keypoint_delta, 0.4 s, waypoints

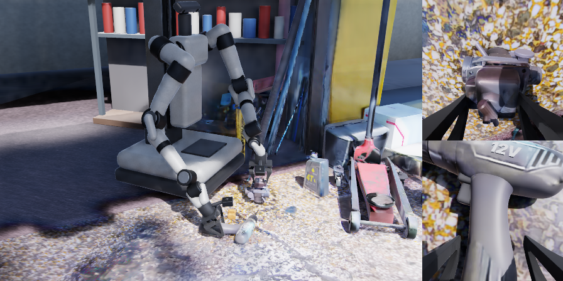R 44 875 1369, 57 82 -5, -8 0 -100, 70. L 224 793 1642, 4 100 1, -99 3 14, 55. Base. Camera 901, 0 34 94, 100 0 0

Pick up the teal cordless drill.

R499500500502500503502499494 L500506500505499500492501501 B500500500
